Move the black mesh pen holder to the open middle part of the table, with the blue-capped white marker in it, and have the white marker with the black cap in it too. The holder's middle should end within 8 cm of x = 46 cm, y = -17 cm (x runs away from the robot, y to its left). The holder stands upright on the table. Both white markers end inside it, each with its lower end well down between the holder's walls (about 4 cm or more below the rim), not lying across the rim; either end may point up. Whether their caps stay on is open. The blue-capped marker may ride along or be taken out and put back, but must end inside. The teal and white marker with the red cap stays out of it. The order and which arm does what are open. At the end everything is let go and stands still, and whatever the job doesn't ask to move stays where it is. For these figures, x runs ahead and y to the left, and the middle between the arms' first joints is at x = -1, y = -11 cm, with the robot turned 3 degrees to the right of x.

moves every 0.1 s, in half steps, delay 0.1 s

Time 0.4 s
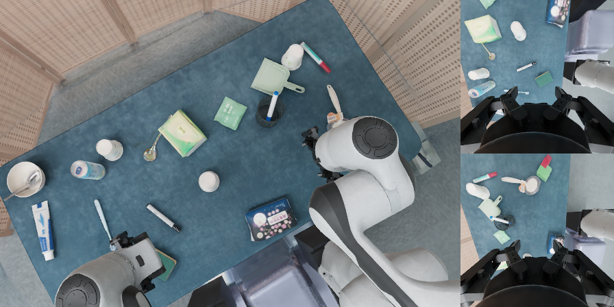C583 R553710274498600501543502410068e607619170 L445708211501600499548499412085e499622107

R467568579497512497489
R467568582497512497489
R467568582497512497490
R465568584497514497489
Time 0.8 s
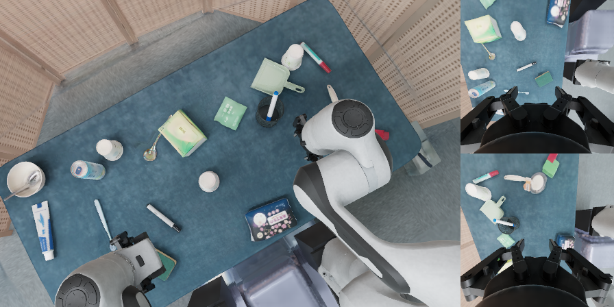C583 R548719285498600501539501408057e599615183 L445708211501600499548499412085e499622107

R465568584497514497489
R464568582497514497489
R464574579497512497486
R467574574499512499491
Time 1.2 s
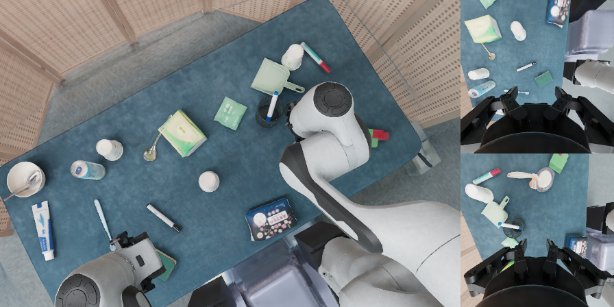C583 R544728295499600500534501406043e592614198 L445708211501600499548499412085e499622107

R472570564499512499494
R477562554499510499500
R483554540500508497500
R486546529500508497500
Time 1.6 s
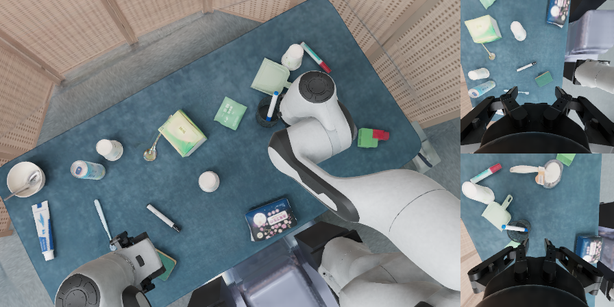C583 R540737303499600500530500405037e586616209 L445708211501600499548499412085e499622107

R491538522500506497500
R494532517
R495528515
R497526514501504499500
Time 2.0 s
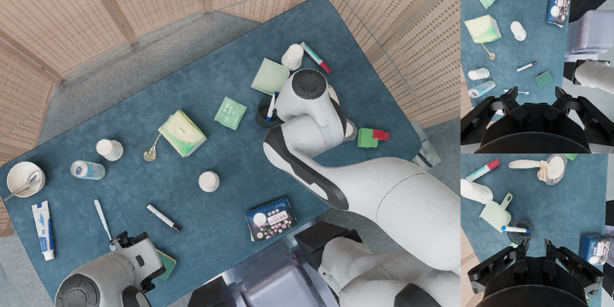C583 R539742304500600499528499404037e584617214 L445708211501600499548499412085e499622107

R498526513
R498526513
R498522513
R500518511
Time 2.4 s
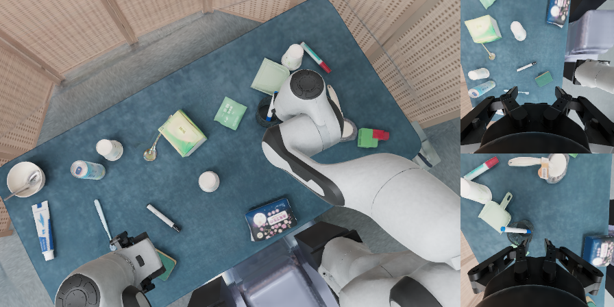C583 R539745305500600499528499404037e583617216 L445708211501600499548499412085e499622107

R500512508
R500508508
R500506508
R500506506
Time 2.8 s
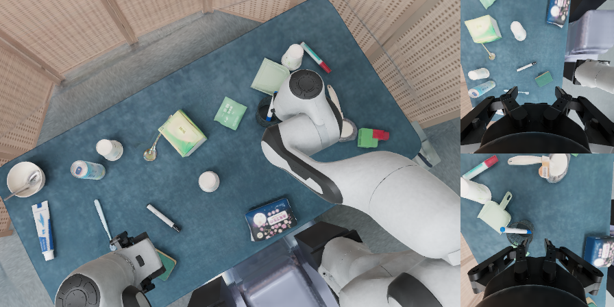C583 R539745306500600499527499404037e582618217 L445708211501600499548499412085e499622107

R500506506
R501506504
R500504503
hold
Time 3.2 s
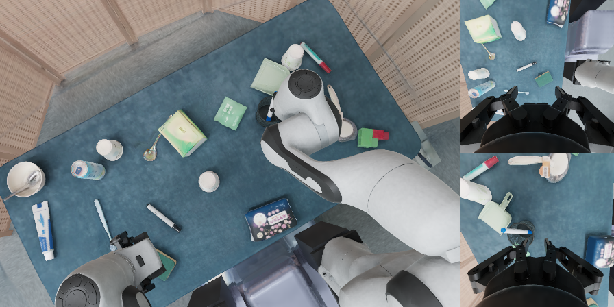C583 R539746306500600500526500404037e582618218 L445708211501600499548499412085e499622107

hold
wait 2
R500516503
R497534506 L500500500501500501500
R494558511
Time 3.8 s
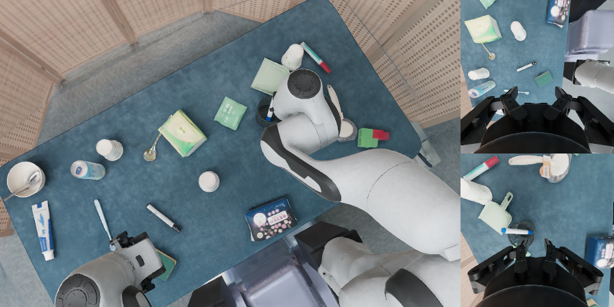C583 R538747307500600500527500404037e581619220 L445708211501600499548499412085e499622107

R492578512
R494586511
R494588508
R495570507 L494514508503506497500
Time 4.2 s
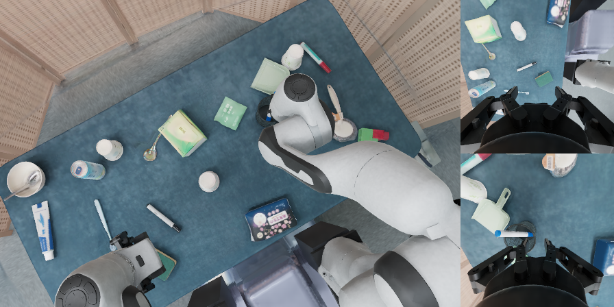C583 R538759308500600500527500404037e578622226 L445707211501600500548499412085e499622107

R495552507 L489526515505514493500
R497530506 L482550528506526486492
R497514506 L477572537508534479492
R498504504500502500463 L475586547507540475489
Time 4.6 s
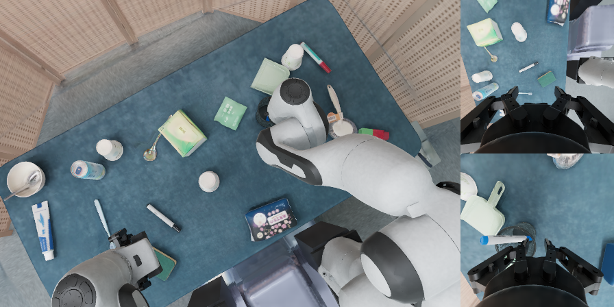C583 R537766308500600499527499404037e576624231 L442711214504600503540501408077e496620110

R498500504500502500463 L475594553507544472495
R499500501500502500467 L484572542502532479500
R500500500500500500476 L480568546502534479495
R500500500500500500486 L477564551502536479495
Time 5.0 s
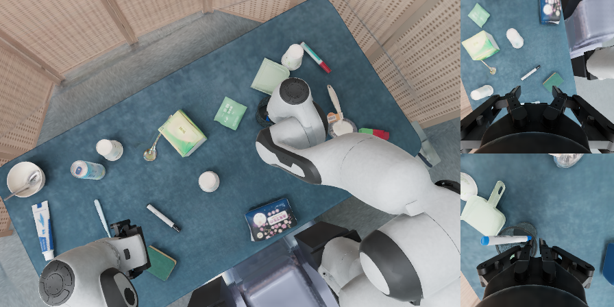C583 R537765309500600500526500403006e576625232 L439723219515599504523500403070e486616121

R501502499500500500494 L481548545502530482500
R501480499500500500494 L475558547501532480495
R501460499500500500494 L472566553501536477495
R501460499 L477554543499528482500
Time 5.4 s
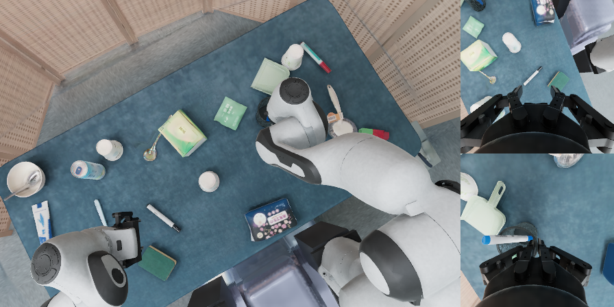C583 R537765309500600500526500403006e576624231 L436730224524597502507501400061e479614133

R484444480 L473562544498530480495
R468434462 L473566547497534479495
R466438458 L478554542498530480500
R454450444 L479554539495528480495
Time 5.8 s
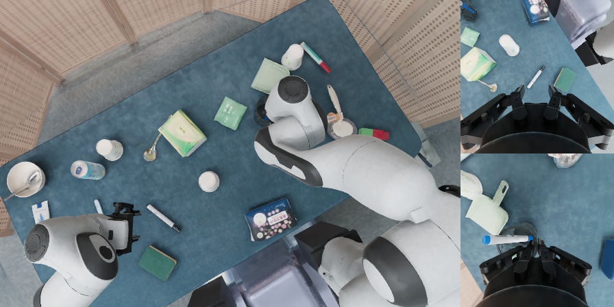C583 R533760308499600500526500403006e576623228 L433738229531595499493501400056e473615147

R448466434 L480552537494528481495
R439478422 L480554537494530479500
R457484433 L485542531495524483500
R457484433 L482544530495524483495
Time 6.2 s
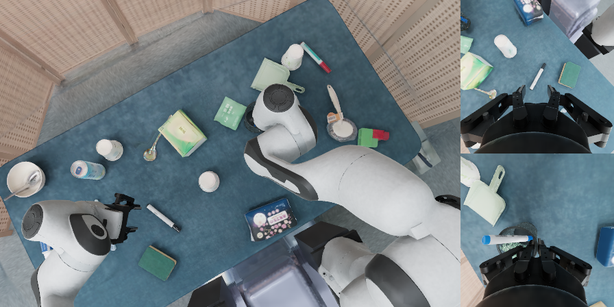C583 R523758300499600500526500403006e575622225 L430745234537593493480501402051e468618160

R456484434 L482546530494526481495
R449482430 L479550533492528480500
R461482443 L481542526494522481500
R459482440 L482546525494522481500
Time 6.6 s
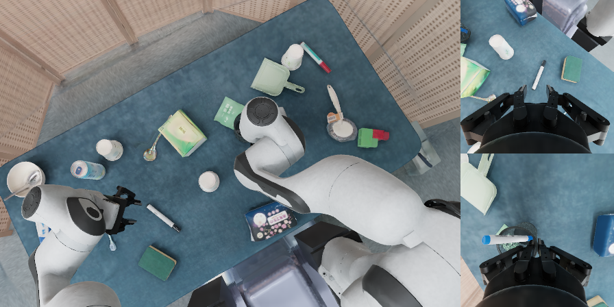C583 R514758293499600499526500403006e573622223 L428751237541590486468500405045e464623170

R456482437 L485550525492524480500
R448482431 L486554526492528480500
R461484443 L491544522494522481500
R457488442 L496550517492522483493
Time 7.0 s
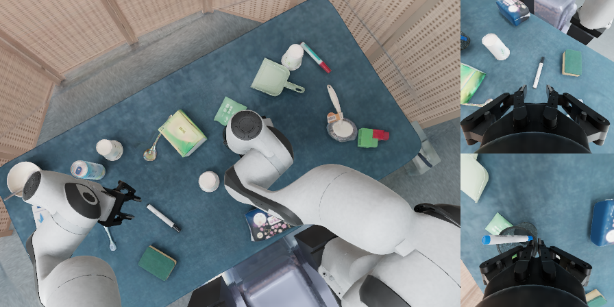C583 R505758285499600499526500403006e571621221 L426757240544587479458500409045e460629180

R461494446 L501548510491524481493
R460496447 L504548507491524481495
R461500452 L501544504492522483500
R474512466 L501540499492520486500
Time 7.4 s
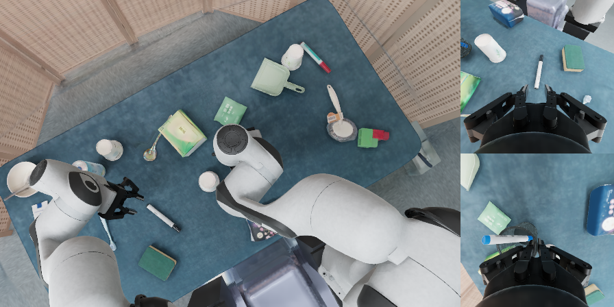C583 R499758278499600499526500403006e569622220 L426762242547584473450500413038e458634186

R487522480 L502534493492518488500
R496526493 L505528490493516490500
R499526499 L506522489493514490500
R499524499 L505518487495512491500
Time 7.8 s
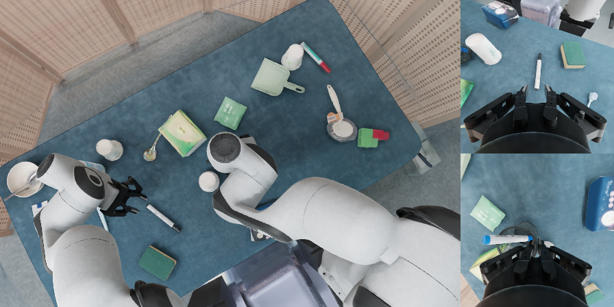C583 R497761275500600499526499403006e567623221 L428768241548582468444500417038e456639190

R497520500 L503516489493512493500
R497518500 L503514489493512493500
R497516500 L503514489493512493500
R497510500 L502512490495510491500
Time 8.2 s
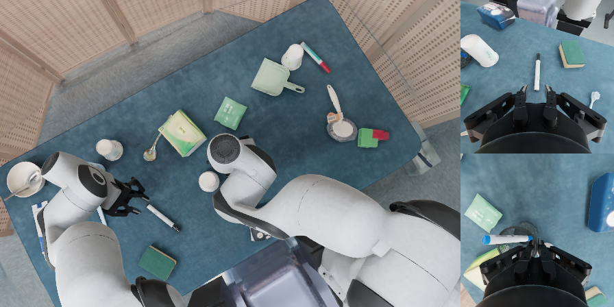C583 R497764274500600499526499403006e566624222 L428769241547581465441500419038e456640191

R497504500 L502510490496506493500
L500508492496506493500
L499504493495504494500
L499504493495504494500
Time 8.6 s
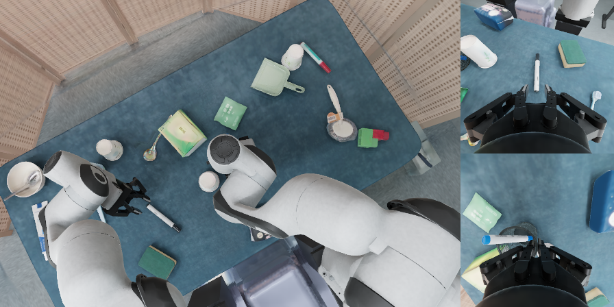C583 R496765274500600499526499403006e565624223 L429770240548580464440500420038e455641192

L499504493496504496500
L499504496496504496500
L497504497
hold
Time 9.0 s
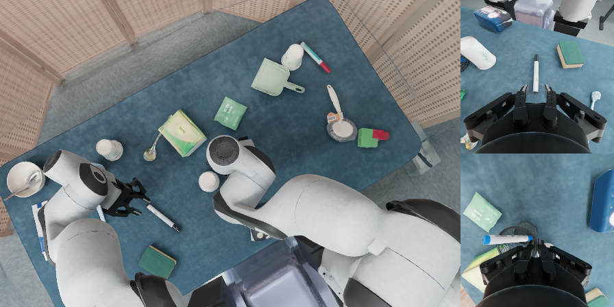C583 R496765274500600500526500403006e565624223 L429770240549579462439500421038e455642192

hold
hold
hold
hold
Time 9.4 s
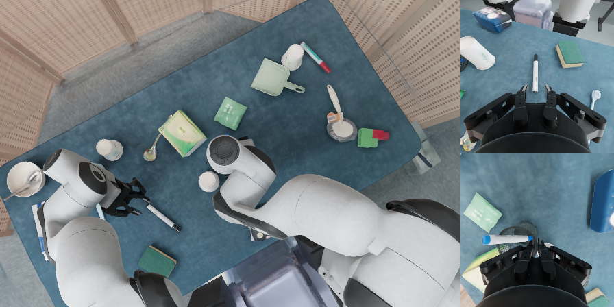C583 R496765275500600500526500403006e565624223 L428771240549578461438500421038e454643193

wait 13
R500500500500500500524 L513512491
R500500500500500500524 L525524485
R500470500500500500522 L535542479
R501440499500500500513 L539556478503502503500
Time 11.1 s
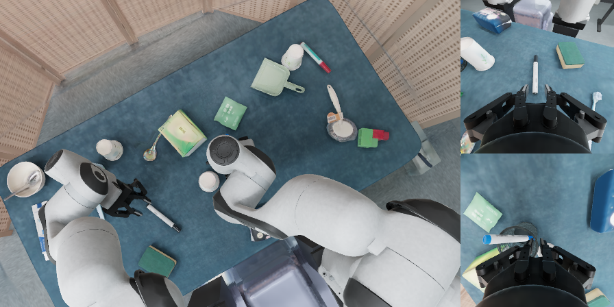C583 R496765275500600500526500403026e566624222 L430772238550577460438500422038e454643193

R501436499 L533552483
R524424494499498499507 L523544490
R543422488496496498507 L511538498
R562420484494492497505 L504536504
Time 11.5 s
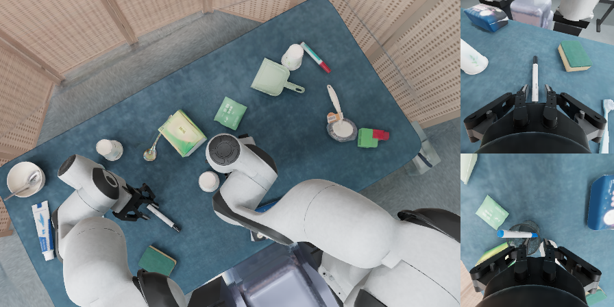C583 R497756276499600502526502403037e570621217 L435778235549577460437499422038e455643194

R556438484493492498500 L501530507
R566442483494492500508 L501528507
R573444482494490500508 L501524507
R583440481494488500506 L502524509
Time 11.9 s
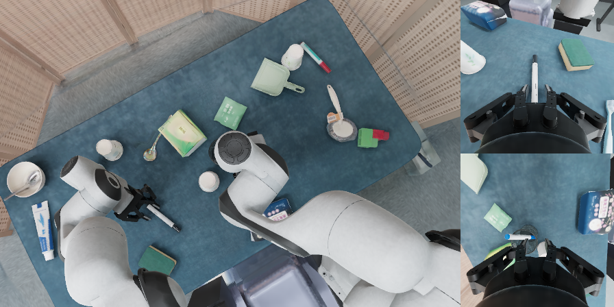C583 R503748275500600502528502404042e576617211 L435779235548578460437499422038e455643194

R571450483494490500500 L502522509
R573446482496490501509 L502522509504498502462
R574442480496488501509 L502520509504498502462
R582438479494488500508 L500520508504498502465
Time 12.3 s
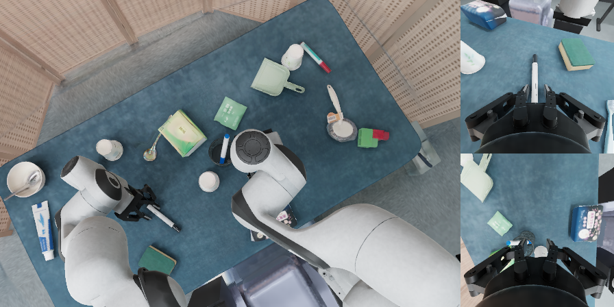C583 R512740275501600502532502405050e584615203 L435779234548578459437499422031e455643194

R567448482493490501500 L501520510504498502473
R569446480494490503508 L500520508504498502483
R573444479494488503508 L500520508504498502485
R580438478494488503509 L501520507504498502485
